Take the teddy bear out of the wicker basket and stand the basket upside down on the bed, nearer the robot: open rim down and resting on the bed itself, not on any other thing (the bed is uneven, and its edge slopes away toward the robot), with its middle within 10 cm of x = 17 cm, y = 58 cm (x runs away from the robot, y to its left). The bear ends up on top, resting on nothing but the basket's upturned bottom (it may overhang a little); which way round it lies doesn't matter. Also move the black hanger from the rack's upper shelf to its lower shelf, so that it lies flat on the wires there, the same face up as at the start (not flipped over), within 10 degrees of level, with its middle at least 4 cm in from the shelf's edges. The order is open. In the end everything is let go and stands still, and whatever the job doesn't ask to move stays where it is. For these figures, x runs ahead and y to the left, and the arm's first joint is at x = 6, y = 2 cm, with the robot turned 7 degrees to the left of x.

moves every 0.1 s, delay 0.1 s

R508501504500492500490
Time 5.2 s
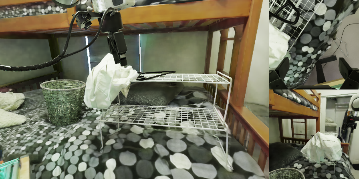C517 R484521386517598503532497405089e370447321

R515502508500484500490
R522502512500476500482
R528502515500473500490
R531502517500472500482
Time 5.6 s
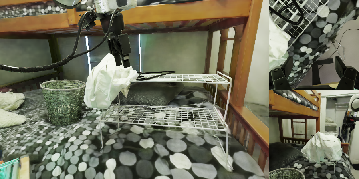C517 R486522387518598504545496411073e373447321

R533501519500471500490
R534502521500471501482
R535502523500471501490
R538505529501473500481
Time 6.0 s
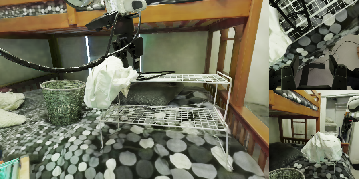C517 R494523390516598508567495426054e381446324

R539508534501475500489
R536509534501479500491
R532510533500486500500
R527509530501491500500
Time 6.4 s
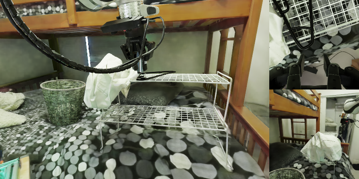C517 R502526398513599511582495443039e390447330

R523506526501495500500
R519504522501497500500
R516502519
R514501517
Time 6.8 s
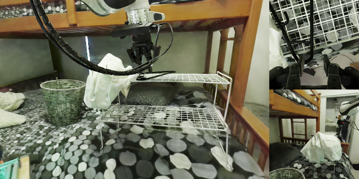C517 R507529404512599510584495447039e397448335

R512500515
R512500514
R511500514
R511500514
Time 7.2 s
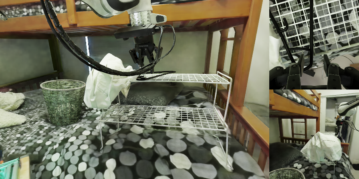C517 R509531407512599510585495447039e400449337

R509500512
R508499510
R506498508
R505497507
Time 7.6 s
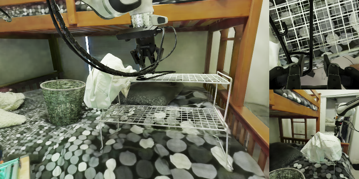C517 R510532409512599510585495448039e402449339

R505496507
R505496506
R504497505
R503499503
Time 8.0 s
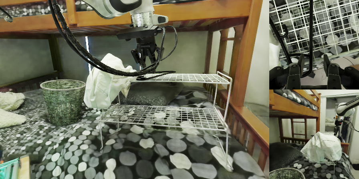C517 R511531410512599511585495447039e402449339

R502500502
hold
hold
hold
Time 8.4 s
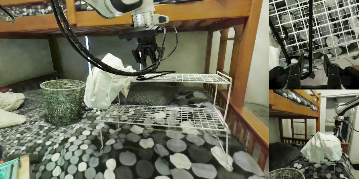C517 R512531411513599512585495447039e403450339

hold
hold
R499506499500499500500
R499511499
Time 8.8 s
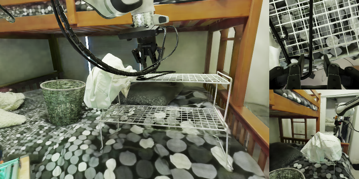C517 R512531411512599512585495448039e403450339

R499514498
R499513498
R498513497
R497512496
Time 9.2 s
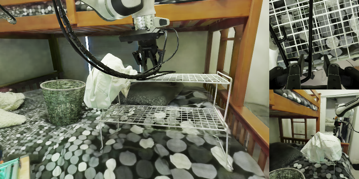C517 R513533411512599512586495448039e404450340

R496511496
R496512496
R496512496
R496511496
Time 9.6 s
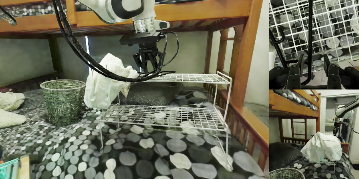C517 R513536411512599512586495449039e404450341

R496509496
R496506496
R496504496
R496503496
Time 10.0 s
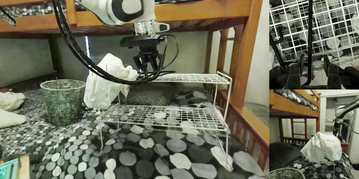C517 R513537411512599512586495449039e405450341

R496503496
R496503496
R496502496
R496502496
R496502496
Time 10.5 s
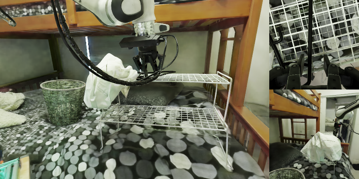C517 R513538411513598512586495448039e404450341

R496501497
R497501498
R498501498
R498501499
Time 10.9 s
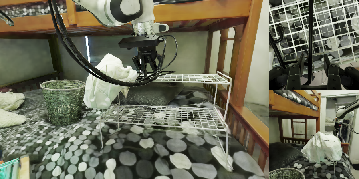C517 R512538410513598512586495448039e404450340

R499501499
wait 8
R499501499500499500461
R499501499500499500461
R499501499500499500464
